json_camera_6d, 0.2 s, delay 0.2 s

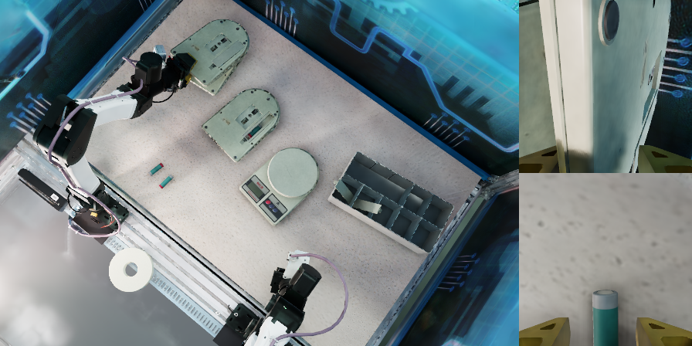R 86 285 1219, 8 -18 98, 97 25 -3, 30. L -198 -319 1289, 61 -51 60, 33 -53 -78, 31. Camera 1281, 0 -22 -98
{"right": {"position": [0.086, 0.285, 1.219], "rotation": [0.244, -0.950, -0.192, 0.966, 0.255, -0.033], "gripper": 0.030}, "left": {"position": [-0.198, -0.319, 1.289], "rotation": [-0.717, -0.679, 0.157, 0.331, -0.530, -0.781], "gripper": 0.031}}

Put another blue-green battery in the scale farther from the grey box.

{"right": {"position": [0.091, 0.275, 1.231], "rotation": [0.237, -0.948, -0.211, 0.965, 0.254, -0.058], "gripper": 0.029}, "left": {"position": [-0.196, -0.331, 1.262], "rotation": [-0.705, -0.693, 0.152, 0.268, -0.458, -0.847], "gripper": 0.030}}
